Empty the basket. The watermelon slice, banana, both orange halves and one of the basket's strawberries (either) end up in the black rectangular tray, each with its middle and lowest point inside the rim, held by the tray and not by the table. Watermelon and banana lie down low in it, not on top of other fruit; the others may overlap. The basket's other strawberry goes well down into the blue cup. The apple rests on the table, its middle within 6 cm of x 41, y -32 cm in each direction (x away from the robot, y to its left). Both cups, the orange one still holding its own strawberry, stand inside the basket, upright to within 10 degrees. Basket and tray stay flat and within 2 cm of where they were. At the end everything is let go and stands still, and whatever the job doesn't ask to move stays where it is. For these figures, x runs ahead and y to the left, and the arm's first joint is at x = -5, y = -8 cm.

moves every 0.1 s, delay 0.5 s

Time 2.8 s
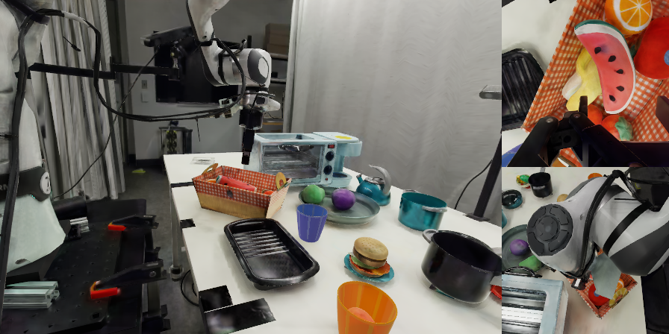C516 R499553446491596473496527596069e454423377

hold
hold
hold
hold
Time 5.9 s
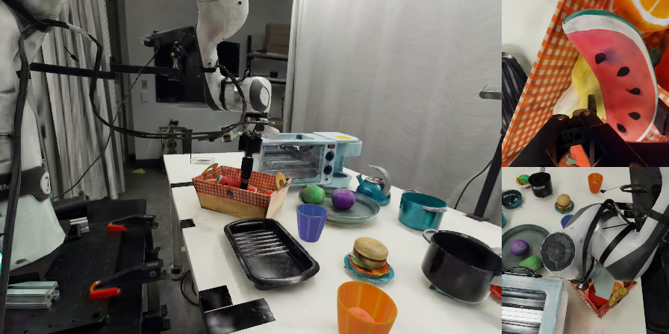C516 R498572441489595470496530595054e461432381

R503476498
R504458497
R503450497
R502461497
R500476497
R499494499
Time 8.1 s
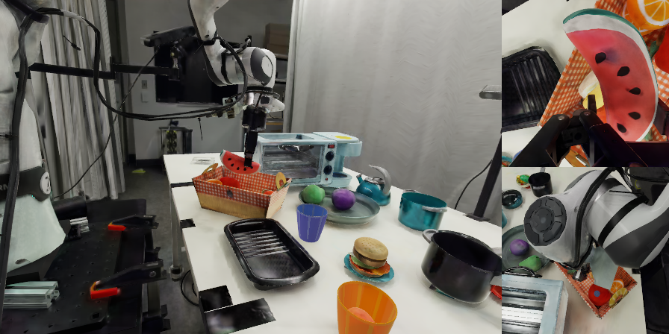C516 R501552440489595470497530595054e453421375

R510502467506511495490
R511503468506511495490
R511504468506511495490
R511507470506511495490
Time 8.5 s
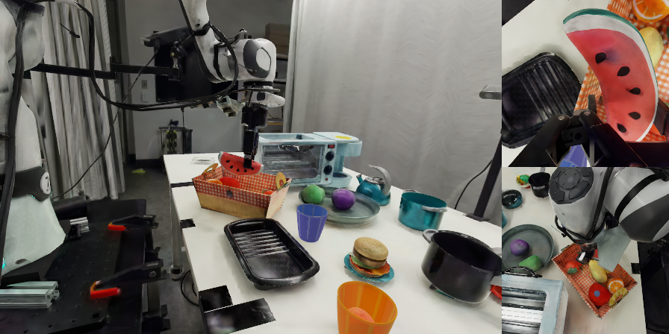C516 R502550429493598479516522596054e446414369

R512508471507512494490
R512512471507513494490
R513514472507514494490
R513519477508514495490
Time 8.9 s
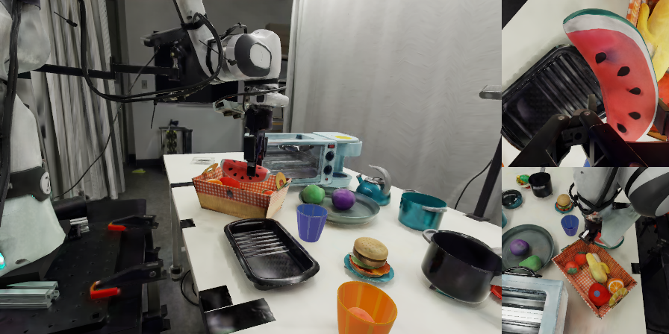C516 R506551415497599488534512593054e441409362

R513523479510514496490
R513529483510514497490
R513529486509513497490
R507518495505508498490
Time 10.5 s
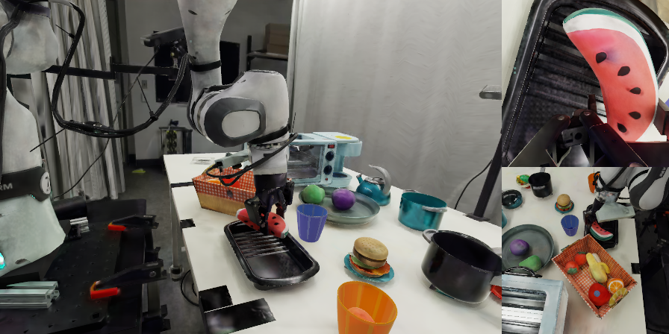C516 R518576391512598513573482566054e458419355

R502502501500501500518
R501502500500500500518
R501502500500500500510
R501502500
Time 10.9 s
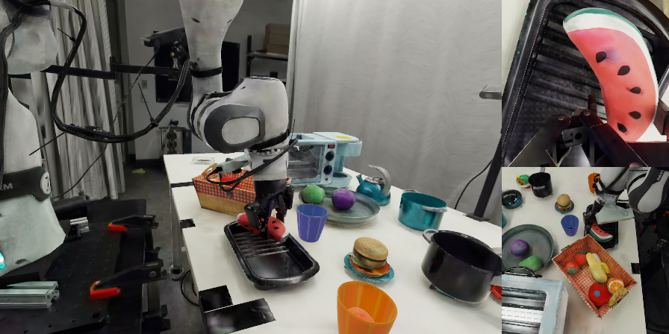C516 R518579391513598514573482566054e460421356

hold
hold
hold
hold
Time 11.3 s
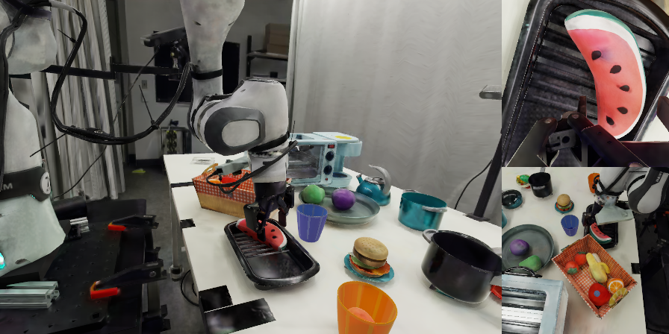C516 R518580391513598514573482565071e461422356

R498486499
R496472497
R488457500496497502500
R483454504493495505500
R480461518491493507507
R481468524490493508507
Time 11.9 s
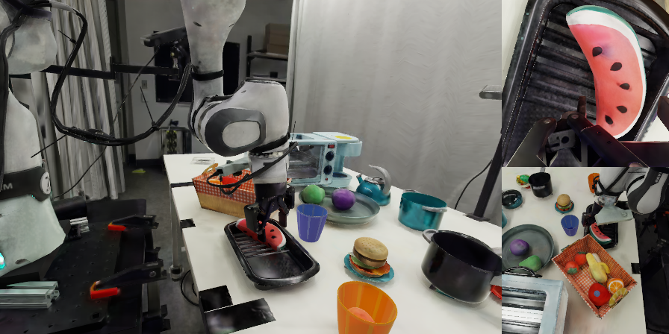C516 R519580391513598514573481565071e459421356

R484484528490493508505
R488493531491493507500
R491499530492494506500
R494502530493494506500
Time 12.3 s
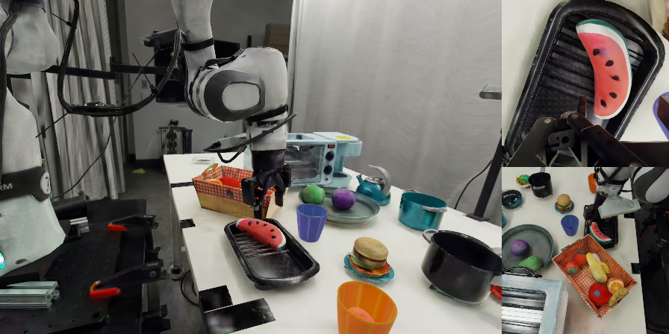C516 R514564392509599508570488570072e447412355

R495503532492494507500
R495504532493495507500
R497504534493495506500
R499502533494495506500
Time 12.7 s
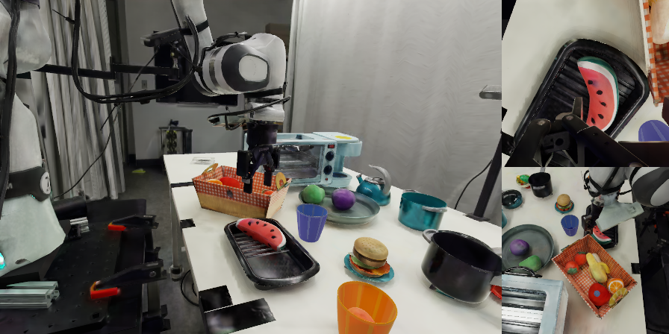C516 R508558404498600495562505578078e441410360

R499502533494495506500
R500502529496496505500
R500501522496497504500
R500500517497498503500
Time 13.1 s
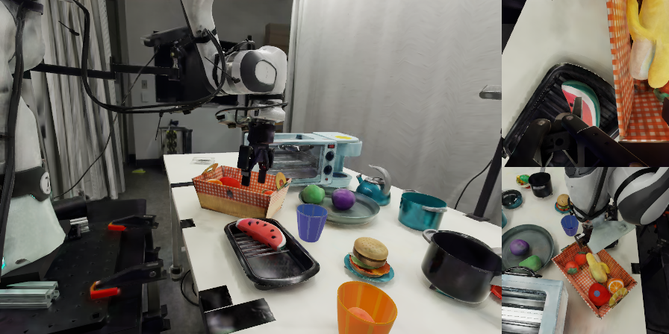C516 R505559418490598485554518582078e448415367

R500500513498498503500
R500500511498499502500
R500499508498499502500
R501499509
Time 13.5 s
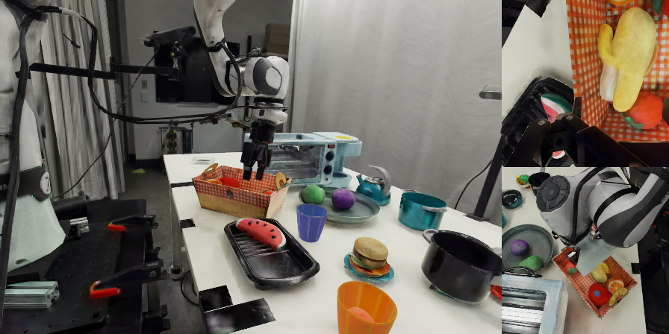C516 R505561430484596478547527584078e454422374

R500499508499498502500
R500500506
R500499508498499502500
R500499508
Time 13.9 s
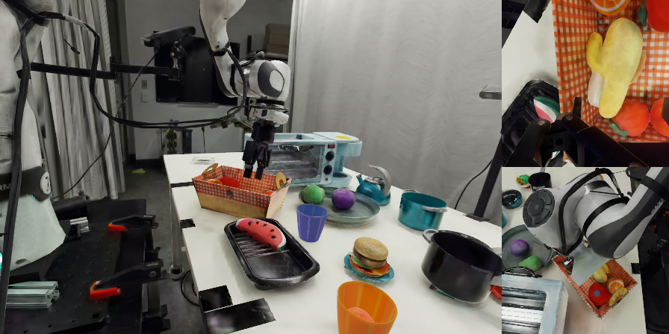C516 R505561435481595474544532584078e457426378

R500499505
hold
R500499498
hold
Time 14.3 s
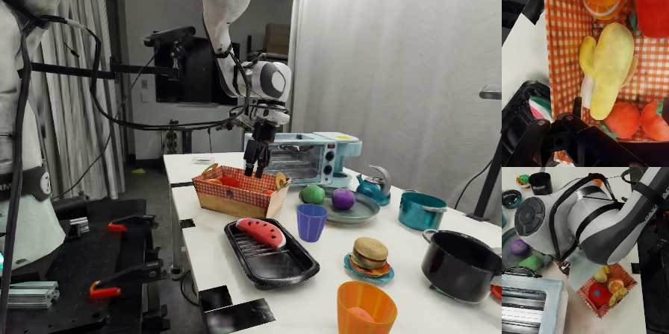C516 R505561438480594473542534585078e458428380

hold
hold
hold
hold
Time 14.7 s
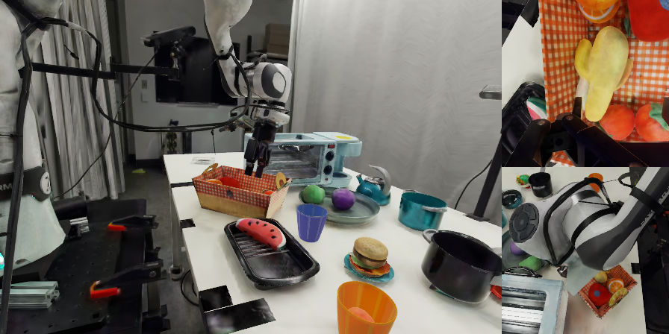C516 R505561440479594472541535584078e459430381

hold
R497514496
R494527492
R494534491
R497522495
R499512497
R498512497
R497516495
R499515497
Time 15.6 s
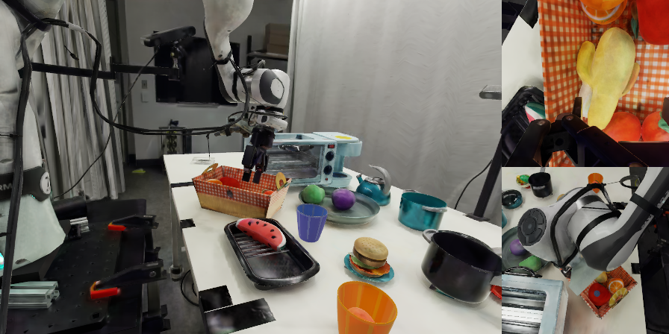C516 R503567438478593471541535584078e460431381

R500509499
R500507499
R499508499
R499509498
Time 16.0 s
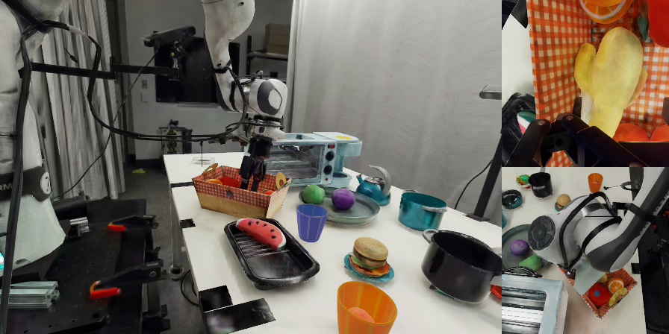C516 R502574436478593472541535584078e461433382

R500509499
R500507499
R501504500500500499460
R501502500500500499460
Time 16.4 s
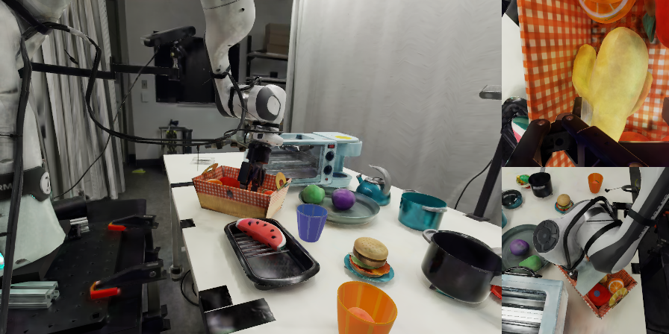C516 R501577435478593472541535584078e462435382

R501502501500500500460
R501501500500500500460
R500502500500500500460
R500502500500500500460
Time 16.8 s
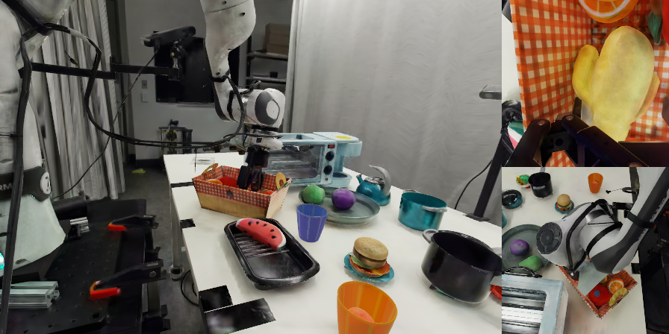C516 R501580434479593472541535584076e463436383

R500502500500500500460
hold
hold
hold
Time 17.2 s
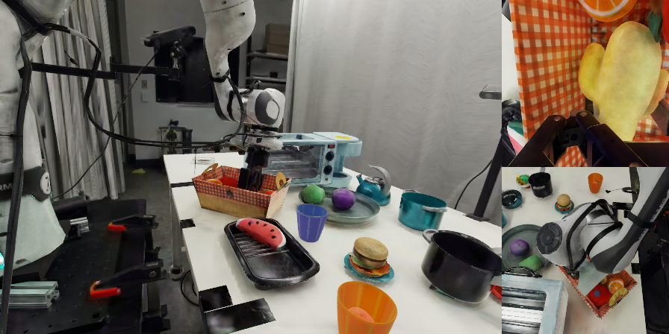C516 R501580434479594472541535584059e463435383

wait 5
R501490501
R502479501
R503459502
R503447501
R503444501
R503448500
R502463500
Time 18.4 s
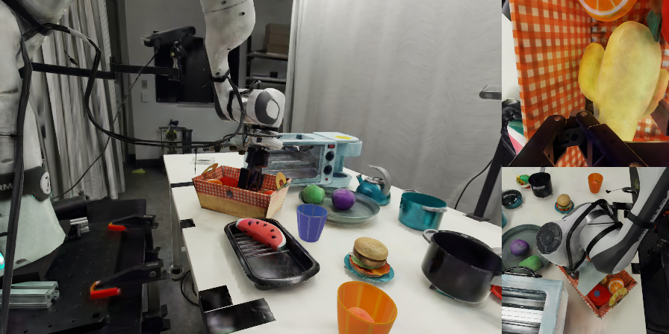C516 R501578434479594472541535584059e462434382

R501475500
R500491500
R500496500
R499497500
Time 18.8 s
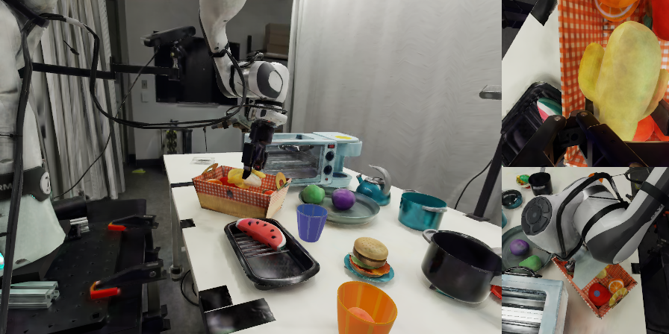C516 R503559435479594472541535584059e456426379

R499497500
R499497499
R500497499
hold
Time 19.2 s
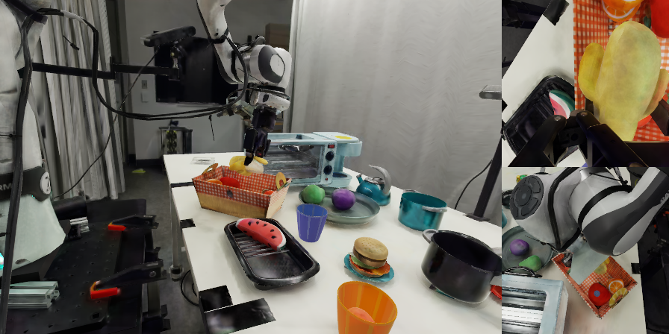C516 R504551435479594472541535584059e453422377

hold
hold
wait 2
R502500485500505499490
R504500471500509499490
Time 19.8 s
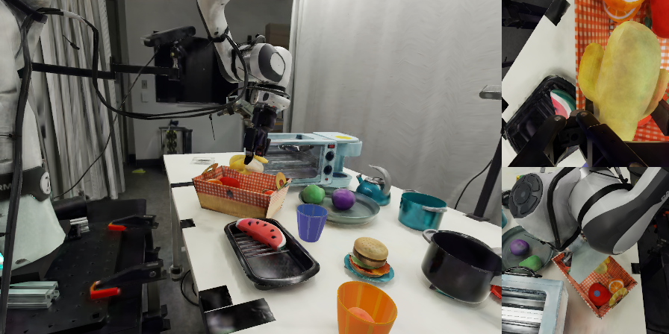C516 R504550435479594472541535584059e453422376

R506500464501510498490
R505501467501509498490
R503501469500508498490
R505501466500508499460
R506502465500510499460
R506504465500511498460
R500500500500500500464
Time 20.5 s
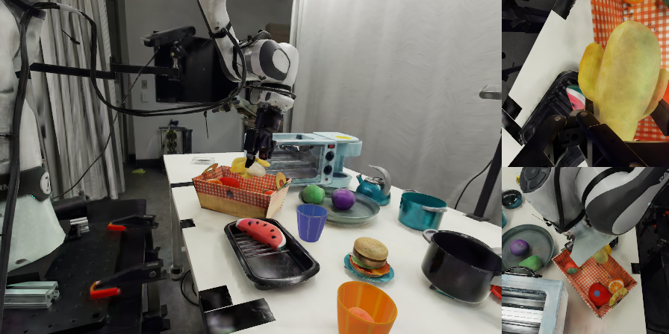C516 R505550424477594474551534579057e451418372

R500500500500500500468
R500499503499502500478
R504503489500502500488
R503502497
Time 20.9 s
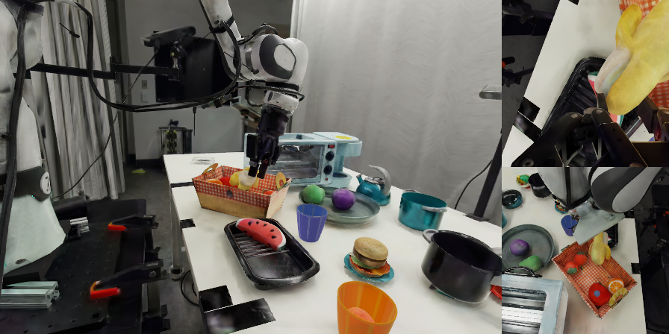C516 R507551410475594477562534571035e448415367

R498500505
R499500502
hold
hold
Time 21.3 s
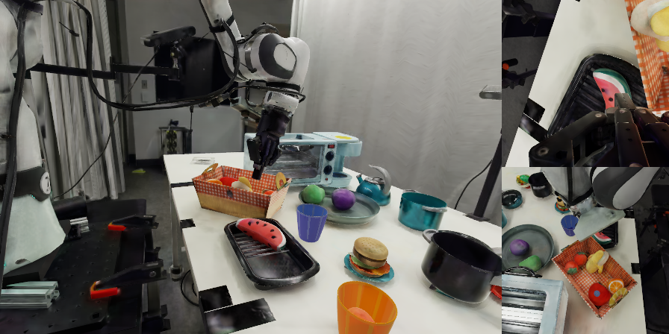C516 R507551407475594477564534569001e448414366

hold
hold
hold
hold
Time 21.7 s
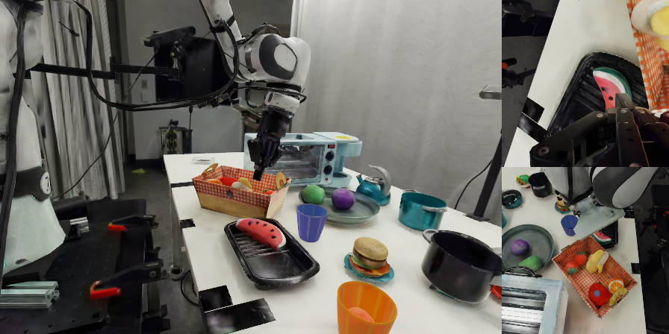C516 R507551408475594477564534569000e448414366

hold
R500500502501496501540
R500499505502491502540
R499499508503486503540
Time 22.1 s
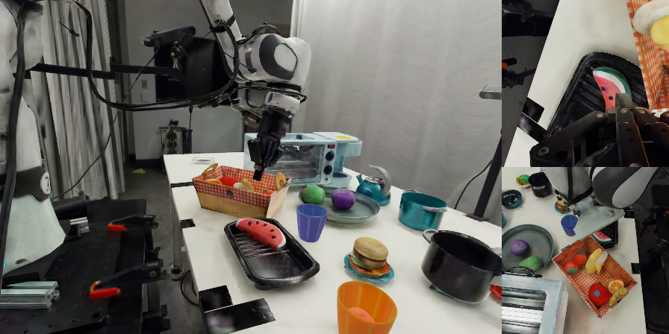C516 R507551408475594477564534570000e448414366

R499499509504483504540
R499500508505482504540
R500500507505482504540
R499500508504482504540
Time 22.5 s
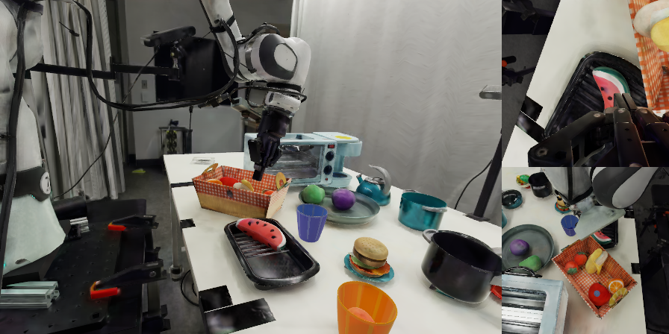C516 R507551408475594477560533573009e448414366

R499501509504482504531
R499501509504481505522
R500501508505482505513
R500501508505482504500
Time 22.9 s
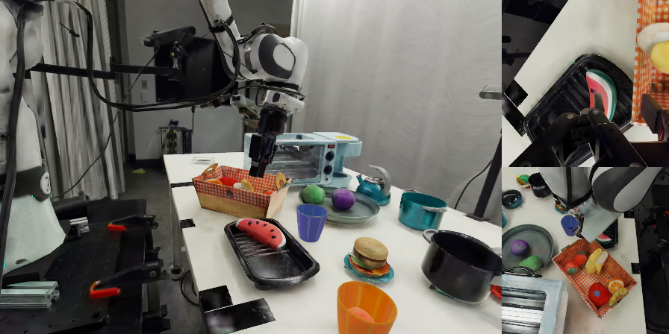C516 R507550412476594477538531587047e448415367

R499501508504482504500
R499501508504482504500
R500502509504482504500
R501502508505482504500
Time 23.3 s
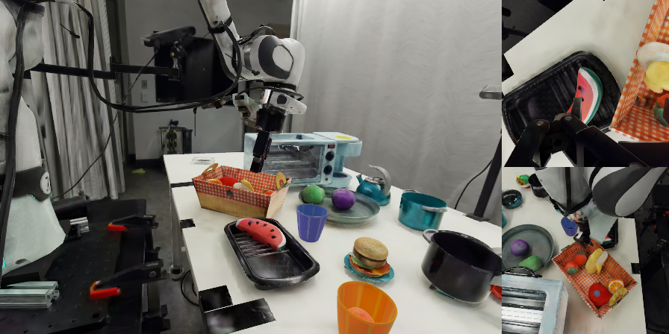C516 R506550415476594477511526596082e449416367

R499502508505481504500
R499502508505482504500
R500503508504482504500
R500504509505482504500
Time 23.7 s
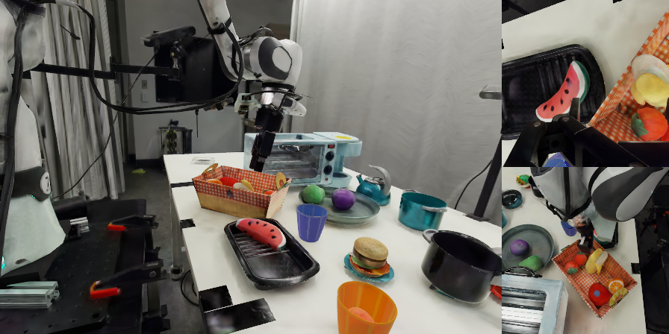C516 R505550419476594477484519597083e450416368

R500504509505482504500
R500503508505482504500
R500503508504482504500
R499504509504482505500
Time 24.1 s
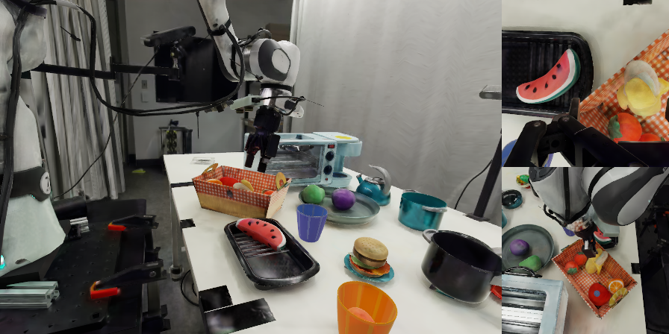C516 R505551422477595477457511590083e452417368

R499504508504482504500
R501502505503489502500
R501502504503491502500
R500502505503488503500
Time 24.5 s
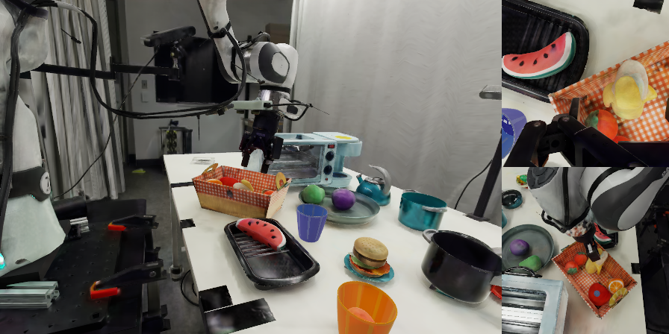C516 R505552426477595478434502575083e453419368

R500503506503489503500
R500503505503489502500
R500502505503488503500
R500502504502491502500
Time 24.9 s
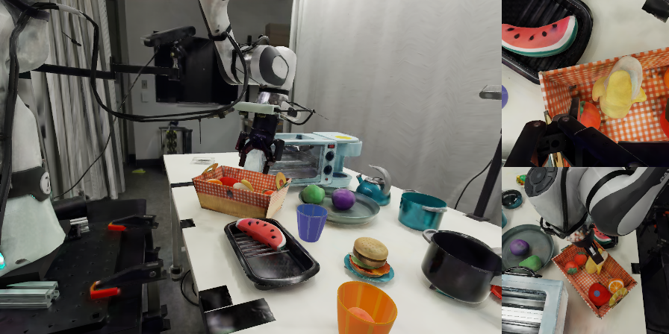C516 R504553429478595478420495559083e455421369

R500502503501495501500
hold
hold
hold
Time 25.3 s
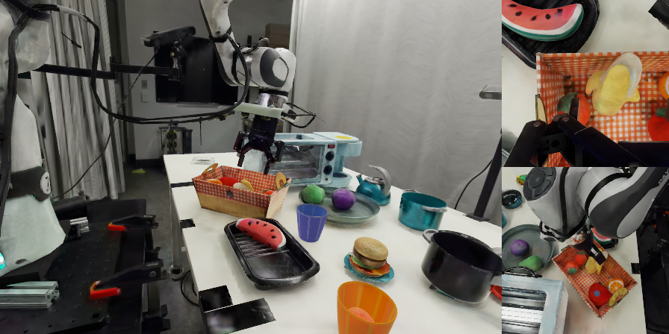C516 R504554431477595478411489544083e457422369

hold
hold
hold
hold
